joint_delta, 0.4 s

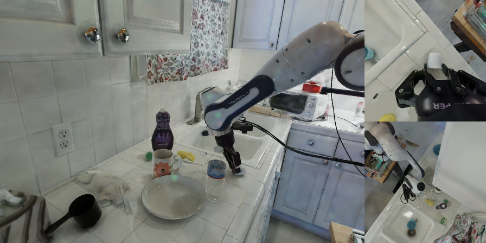R joints -6 31 -18 -102 -4 113 -60, 511 -259 29, -36 -8 -93, -62 77 17, 50. Camera 384 535 509, 40 -85 -34, -90 -44 3

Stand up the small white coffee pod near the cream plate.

R488472505481515512480460
